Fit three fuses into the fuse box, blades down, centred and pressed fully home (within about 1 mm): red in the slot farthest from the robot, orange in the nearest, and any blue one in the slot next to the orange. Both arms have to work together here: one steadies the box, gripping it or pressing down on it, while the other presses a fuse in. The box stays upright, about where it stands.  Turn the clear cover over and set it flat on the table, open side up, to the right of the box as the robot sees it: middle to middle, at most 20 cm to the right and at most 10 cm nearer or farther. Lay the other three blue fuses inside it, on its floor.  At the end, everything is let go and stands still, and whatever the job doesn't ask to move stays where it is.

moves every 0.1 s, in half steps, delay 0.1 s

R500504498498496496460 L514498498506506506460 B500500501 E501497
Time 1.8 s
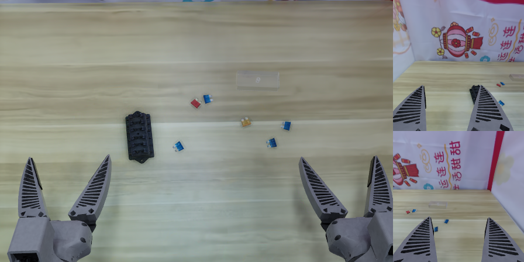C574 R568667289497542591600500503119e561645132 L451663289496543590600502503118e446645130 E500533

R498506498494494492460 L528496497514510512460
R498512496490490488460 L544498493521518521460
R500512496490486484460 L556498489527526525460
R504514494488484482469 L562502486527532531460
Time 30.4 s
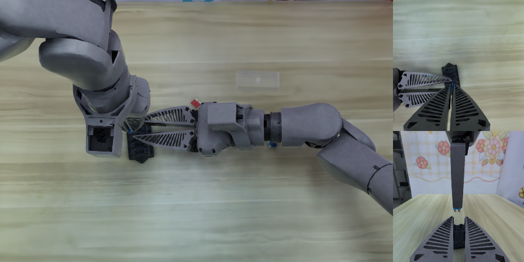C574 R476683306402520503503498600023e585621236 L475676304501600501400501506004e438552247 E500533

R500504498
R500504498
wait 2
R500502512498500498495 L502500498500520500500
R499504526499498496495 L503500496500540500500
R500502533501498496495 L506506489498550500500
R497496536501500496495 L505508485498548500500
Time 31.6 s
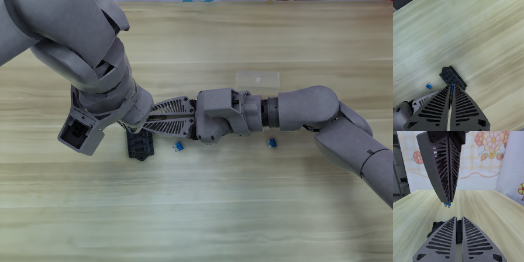C574 R476685312403525501501498600009e581621240 L475675304501600502417500556004e441554247 E500533

R500500502500500500495 L508506479498550502500
R500502500 L512504482498552500500
R500504500 L510502488500550498500
L510502490500548498500e510460488
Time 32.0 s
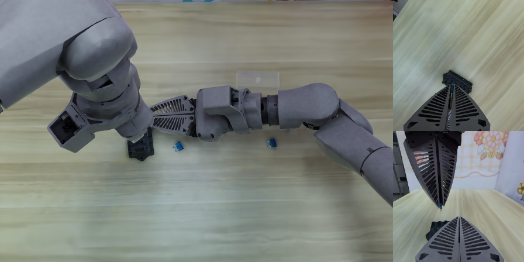C574 R476686312404526501501498600000e580621241 L475677301501600500441501581004e440551246 E500533

R500504498 L507504493500550498500e517460485
R500504498 L514498503504552499500
R500506498 L513520498502546500500
R500508498 L507540495500542500500
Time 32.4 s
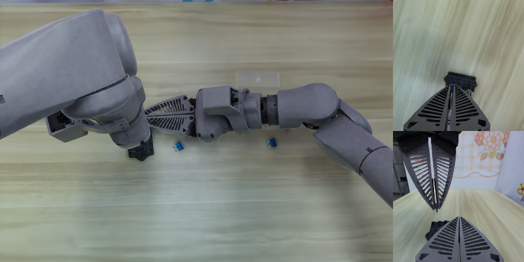C574 R476686312403526501501497600000e580622241 L475679300500600500472500596004e441546244 E500533

R500508498 L507540493498530498500
R500512498 L508536491498516498500
R502510498 L503522494498508500500
R503510496 L503510494
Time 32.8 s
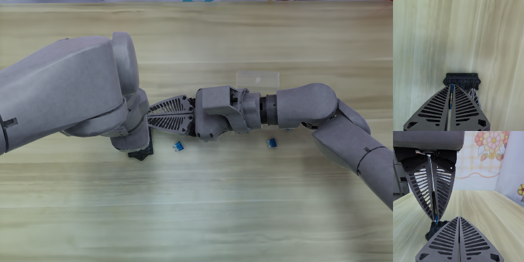C574 R476686313403525501501497600000e579622241 L476685300501600500488500599004e441548245 E500533

R503510496 L504504499
R503510496 L502504498
R503510496 L502504498
R505510497 L502504498
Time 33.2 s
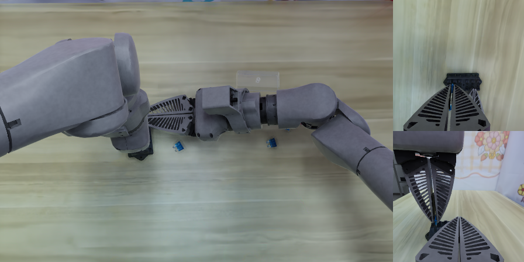C574 R476686313403525501501497600000e579622241 L476685300501600499489501599004e441548245 E500533

R505510497
R503510496
R503510496
R505510497
R505508497
R503508496
R503508496
R503506496
R503506496
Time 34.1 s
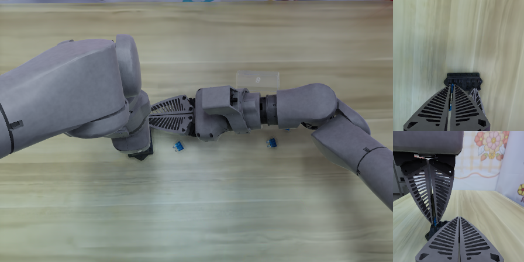C574 R476686313403525501501497600000e579622241 L476686299501600499490501599004e441548245 E500533

R503506496
R503506496
R503506496
R503506496
R503506496
R502506498
R502504498
R502504498
R502502498 L499498506500498500500
L500496510500496500500
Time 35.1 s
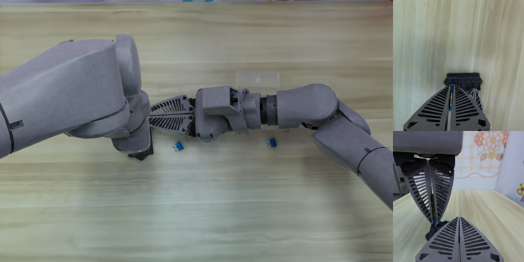C574 R476686313403525502501498600000e579622241 L476686300501600499490501599004e442549245 E500533

R502500498 L500498508
L497500506
L495500505
L495498503
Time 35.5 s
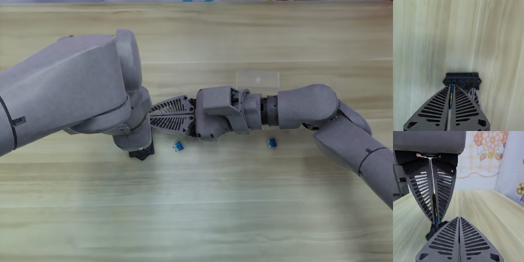C574 R476686313403525502501498600000e580622240 L477685300501600499488501599004e442549245 E500533

L497498504
L497500506
L497500504
R500500498 L497498504
L497498504
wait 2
L499498504
L502498502
hold
